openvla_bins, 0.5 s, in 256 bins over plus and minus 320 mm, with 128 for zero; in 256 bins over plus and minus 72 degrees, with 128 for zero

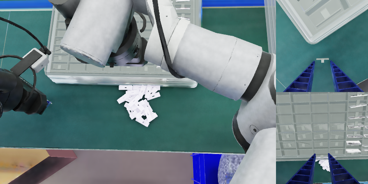R -23 -69 652, 8 5 100, 100 3 -8, 32. L -250 17 727, 20 7 98, 81 54 -21, 38. Camera 715, -8 -25 -97

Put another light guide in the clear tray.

127 128 128 128 128 128 64 128 128 128 128 128 128 97
